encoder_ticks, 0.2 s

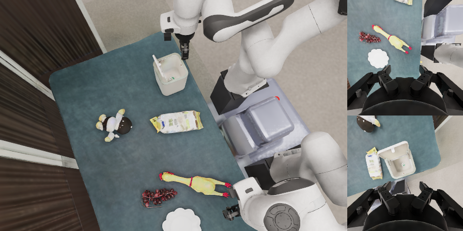R joints -11 -48 -15 -159 -12 112 -43, 271 -388 284, 0 -1 -100, -32 -95 1, 85. L joints 0 -40 0 -155 0 113 44, 326 247 290, -2 1 -100, -100 0 2, 85. Camera 517 83 1141, -11 -25 -96, -92 38 1
1926,1506,1880,237,1910,3326,1563,85,2043,1592,2046,290,2052,3337,2550,85

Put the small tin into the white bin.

done
